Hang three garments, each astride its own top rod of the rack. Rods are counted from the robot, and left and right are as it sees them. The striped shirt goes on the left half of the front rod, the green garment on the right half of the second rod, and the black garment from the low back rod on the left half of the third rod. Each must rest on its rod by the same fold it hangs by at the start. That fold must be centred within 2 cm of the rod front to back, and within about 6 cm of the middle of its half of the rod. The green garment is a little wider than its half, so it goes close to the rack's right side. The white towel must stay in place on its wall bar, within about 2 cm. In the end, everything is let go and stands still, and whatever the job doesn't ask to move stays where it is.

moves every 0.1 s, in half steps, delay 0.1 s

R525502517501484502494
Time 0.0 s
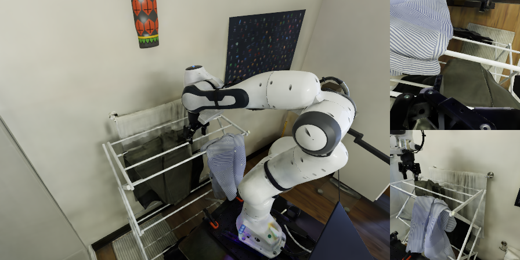C537 R505660440505600495432499426085e587576361

R549502534501468502494
R549502534503470501500
R564502540503462503495
R571500541504456505494
R558500533506464504500
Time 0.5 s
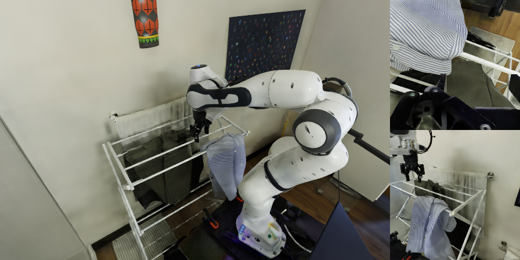C537 R511660446505600495445499417075e589576361

R563500538506460506494
R568500540506454506494
R556500534506462504500
R561502538504460507494
R567502541504454507494
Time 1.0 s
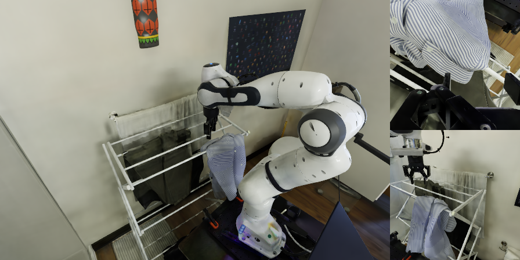C537 R523660453504600496466498406066e593578360

R554502535504462505500
R559502537504460507495
R563500542506454506495
R549500534506462504500
R557500538504458507494
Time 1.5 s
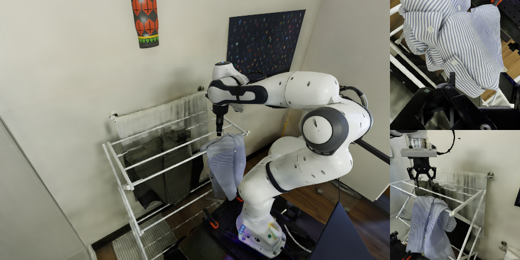C537 R534661460503600497489498401056e596579361

R561500543504454507494
R548500536504462505500
R554498541504460505494
R558494546504454505494
R545492540504462505500
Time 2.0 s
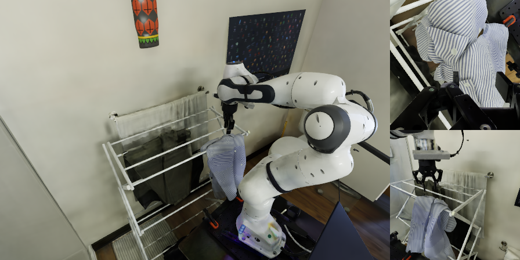C537 R545663466501600498512498401046e599580361

R553492545503460508494
R559494550502454506494
R549494545504462505500
R555504549503462503495
R555512551503464503495
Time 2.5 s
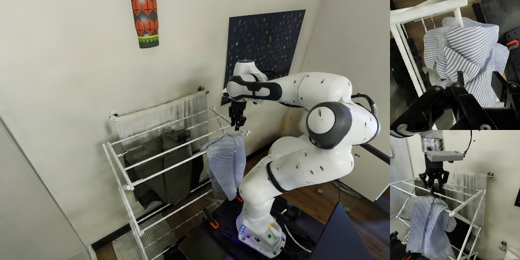C537 R556663472498600498536499407037e602581363

R556516553503464501500
R543512545501474502500
R534514539502480499500
R529514537502484499500
R527516535504486499500
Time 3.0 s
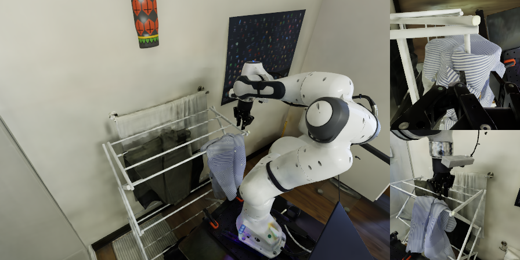C537 R564666478497600497550499413032e604581367

R525514532502488499500
R522512528502490499500
R520508527504490499500
R518506528504490501500
R517506526504492501500
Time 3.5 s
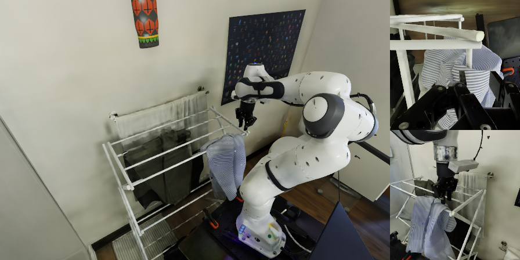C537 R568670480497600497554499416032e603580369

R517506524503492501500
R514504523502492499500
R509500520504494499500
R506498519504496499500
R504496518
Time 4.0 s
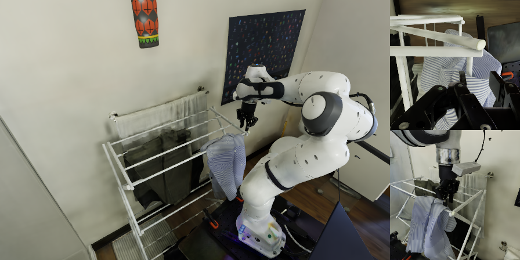C537 R570671482497600496556499417032e603580370

R503496516
R503494516
R504496513
R503496509
R501498504
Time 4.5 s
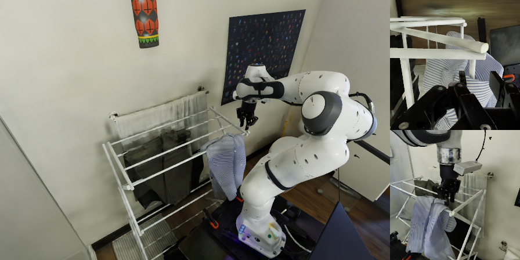C537 R571671483498600498557500418032e603580371

hold
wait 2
R497518499500500500494
R495534497500500500494
R493548498500500500495
R492556494
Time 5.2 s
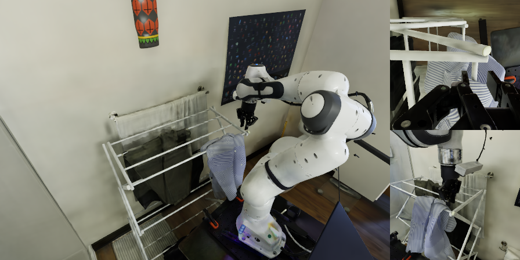C537 R571672484498600498557500418026e603580372

R494556494
R496552493
R496548493
R496542493
R496536493
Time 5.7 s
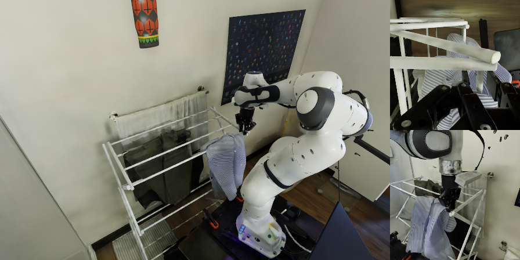C537 R570681485498600498557500418025e601579375

R500528494
R500524494
R500522494
R500524494
R500526494
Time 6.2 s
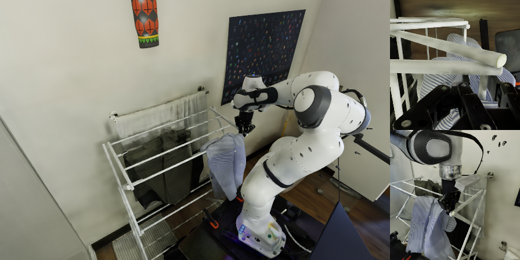C537 R570685484498600498557500418025e600578376

R500524494
R500518494
R500512494
R500510494
R500508494
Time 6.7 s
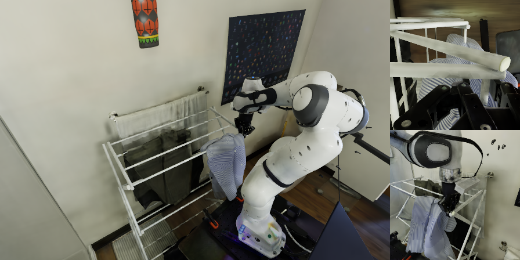C537 R570687484498600498557499418025e599578377

R500506494
R501504496
hold
hold
hold
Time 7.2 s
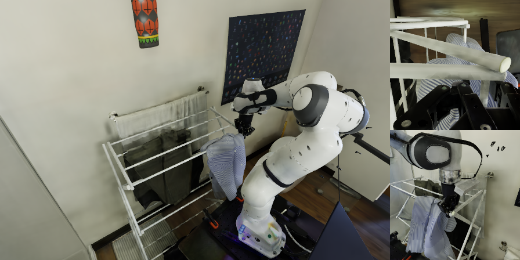C537 R570688484498600498557500418025e599578377

hold
R488498489499502503500
R475498481497502505500
R461498473494502508500
R451496466495502510500
R440494461494502513500
R432494453493504511500
R428496450492504509500
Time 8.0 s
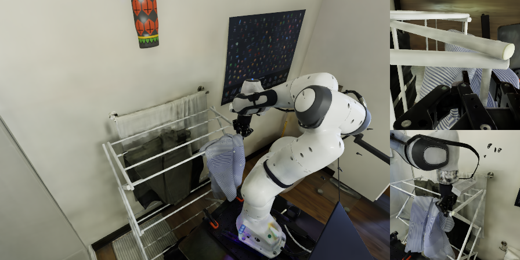C537 R566689481495600497559501419025e601578376

R425494447492506507500
R424494443494506506500
R423494441494506506500
R423496440494504506500
R425496441493504504500
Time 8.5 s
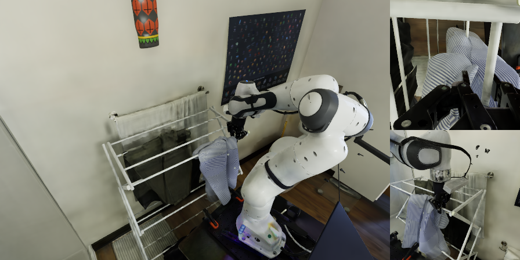C537 R556689475493600497559501419025e602579374

R425496439493506504500
R422498438493506504500
R419498435493506504500
R417498435492504507500
R422498438493504504500
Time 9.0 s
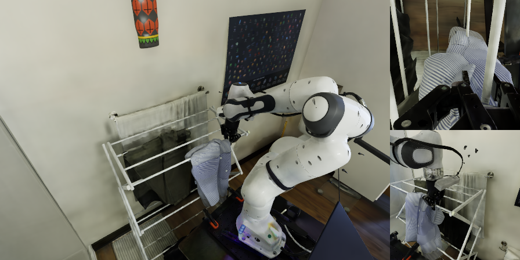C537 R546688468493600496558501419025e603580372

R425498441493504504500
R428498442495506504500
R426498443495506504500
R426498443495506504500
R426498443495506504500
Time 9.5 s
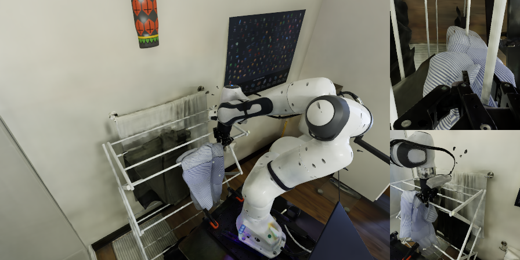C537 R535688461493600496559501419025e604580371

R424500437493506504500
R415500429492504507500
R404502423492504507500
R395504413490502508500
R387508403488502508500
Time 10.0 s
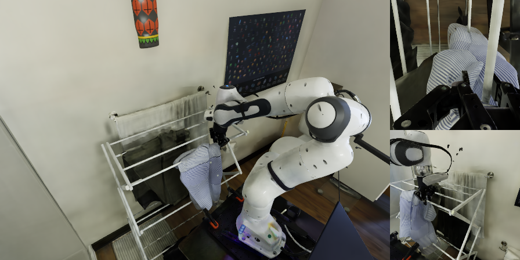C537 R531687459494600498557502418026e603580371

R380510395488502508500
R398518391484500508500
R398526380481500506500
R405528382482500504500
R421512417490502501500
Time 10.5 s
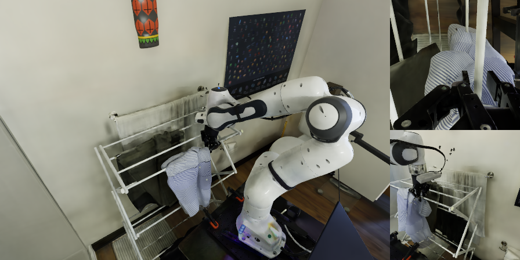C537 R517687450490599496558503419026e603580373

R434504436492504503500
R435504440492504501500
R434504442494506500500
R432504443494506500500
R431506441494506500500
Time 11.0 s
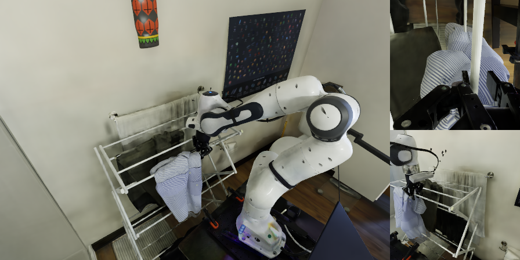C537 R507687442489599495559502419026e602579375

R435506444494506500500
R441506450495504497500
R447506455495504497500
R458504463495504497500
R461504465493506498500
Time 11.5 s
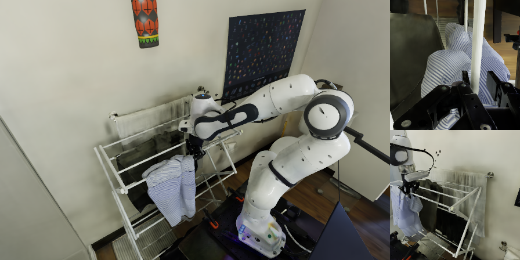C537 R499688436488599495559503419026e599578377

R464502468493506498500
R464502468493504498500
R462502469495504497500
R461502467495504497500
R461502467495504497500
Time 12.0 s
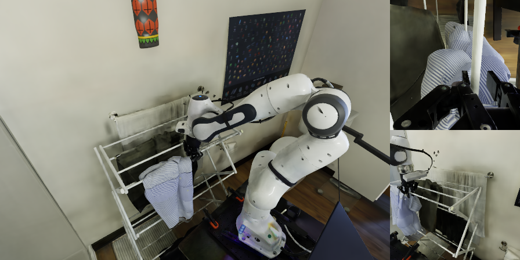C537 R496688433488599495559503419026e598577378

R465502472495504497500
R470502474493506498500
R475502477493506498500
R478502480495506497500
R479502482495504497500
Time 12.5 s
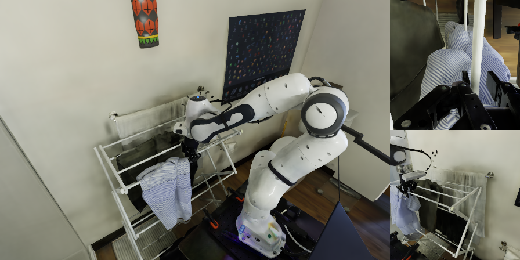C537 R494688432488599494558502419026e596577379

R479502482495504497500
R482502485
R487502487
R496502493
hold
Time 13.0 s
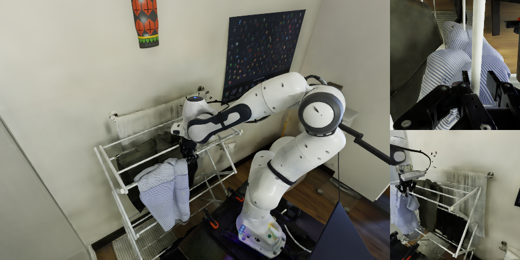C537 R491688430488599493557501418026e594576380

hold
R504498501
R504498501
R504498501
R504498501
R504498501
R504498501
R504498501
R504498501
R504498501
R504498501
R504498501
R504498501
R503498501
R503498501
hold
R516492516
R527486529500496500500
R533466535
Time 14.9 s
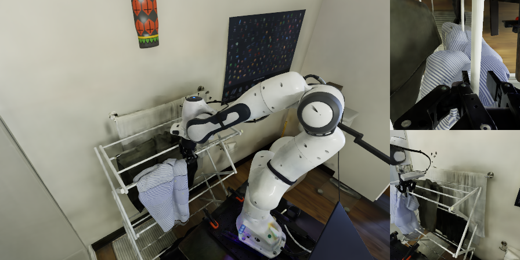C537 R491688430489599492557500418026e594576379

R535448541504492499500
R527418535506492498500
R518398530507492496500
R512382523509494495500
R508376523510494492500
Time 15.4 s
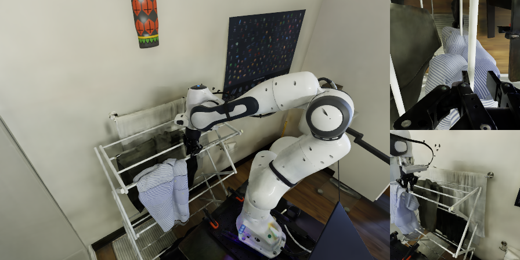C537 R496676434490599491558498419026e600578377

R505412520510496492500
R501452516509498495500
R499488515507500496500
R499506515504500494500
R498508513504500494500
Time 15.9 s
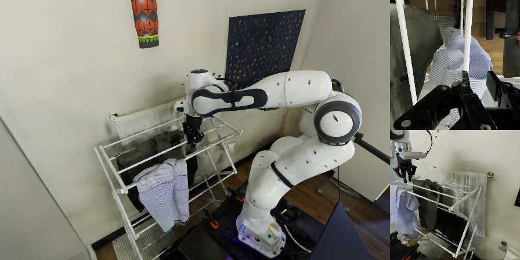C537 R497661435491599493560500420026e604580375

R497508516504500494500
R496506514505500496500
R493504511
R492502509
R494500506
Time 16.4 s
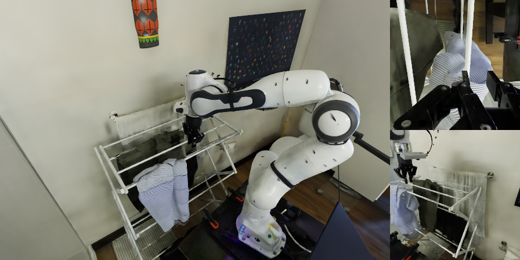C537 R498662436494600495561500421026e603579375

R495500504
R496500501
hold
hold
hold
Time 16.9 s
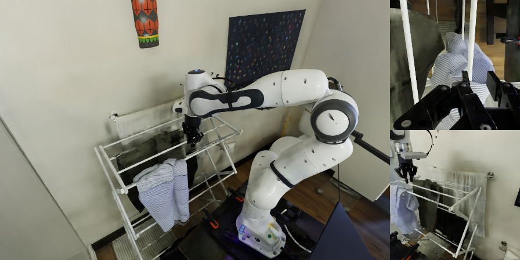C537 R497662437494600495561500420026e602579375

hold
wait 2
R517498524500514500500
R531494549500528500500
R536492556500530500500
R542488568499536498508
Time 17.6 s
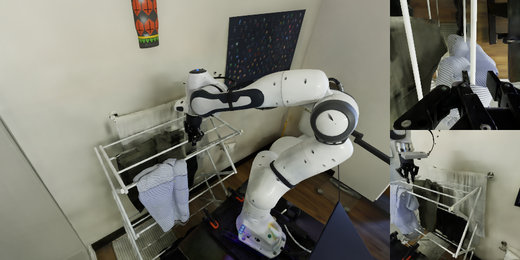C537 R499662440493600496554501416026e601579374

R544484574499540498508
R538484568499536498506
R539484573497538499505
R543486576497540497505
R538488569497534497505
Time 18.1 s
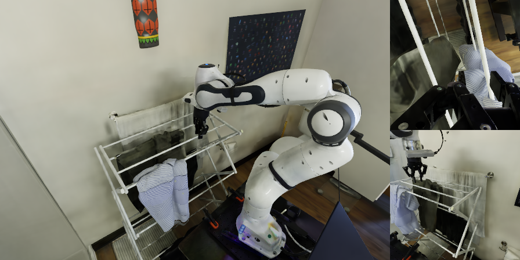C537 R507660452492600499533502406036e600579371

R539488573496536495500
R541486577496540495500
R536488570496536495500
R540488575496538495507
R542490581496540495507
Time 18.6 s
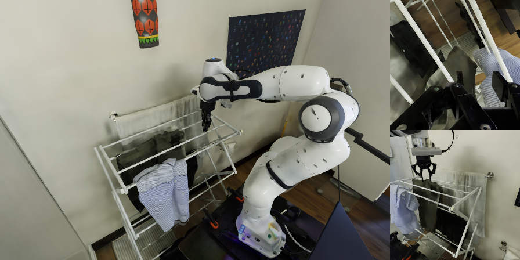C537 R514657465492600501510502400040e596577372

R536492570496536495500
R537496578496538493500
R536500583496542493500
R529500575496536495500
R529502581496538495500
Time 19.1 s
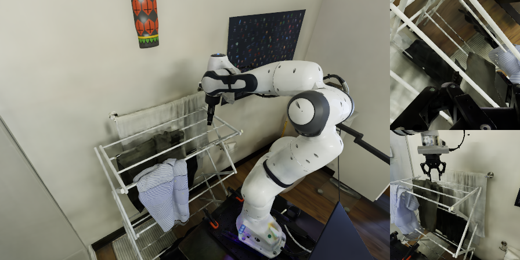C537 R522656477494600502485501401046e590575375

R529504587496540495500
R522504577497536497500
R524504583495538497500
R523506587494542500500
R517504576494536500500
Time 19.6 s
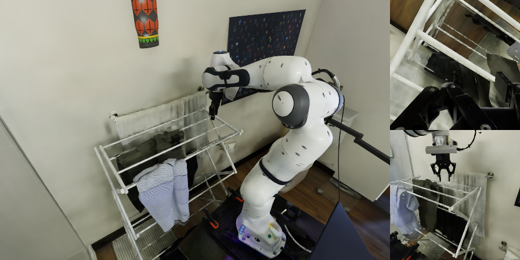C537 R528657490498600503463502407046e582573381

R520504584496538499500
R521504588496542499500
R517504576496536499500
R520504584496540499500
R524506589494542500500
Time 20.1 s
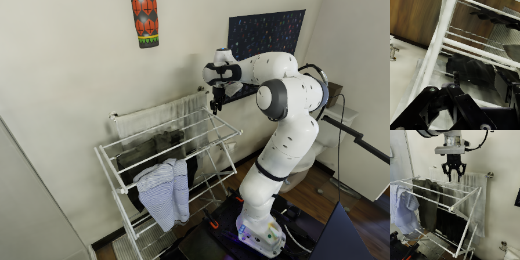C537 R534658504499600503441502419046e574573389

R518504578494536500500
R519520574493534498500
R515530564493530498500
R510536556493528498500
R507530546496522499500
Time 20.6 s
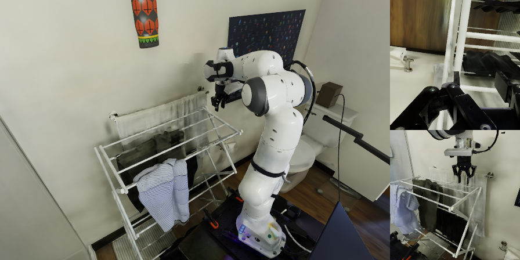C537 R539661516500600502425501434046e566574398

R501530534496514499500
R497528522498508501500
R494528513
R492524509
R494524506
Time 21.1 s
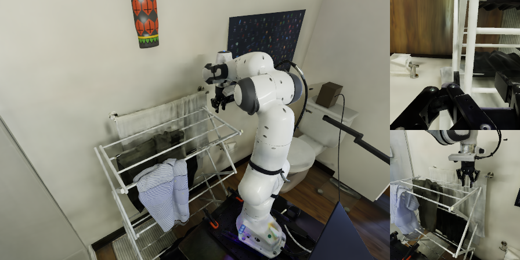C537 R540666520502600501421502439046e561576404

R495524504
R496526501
R496526499
R496520499
R494514500
